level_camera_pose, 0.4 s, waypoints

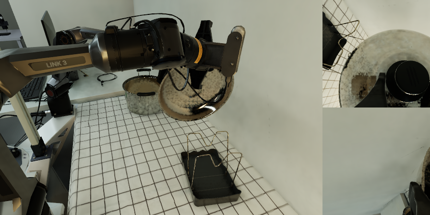R 129 152 457, 57 34 75, -12 94 -33, 6. L 75 226 530, 74 35 -57, 38 -92 -7, 69. Camera 534, 0 54 84, 100 0 0
R532538364557534575488594467006 L519557383574535443538408493069

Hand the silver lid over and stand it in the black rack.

R536538360556533576487594468000 L506551392574535443539408494070
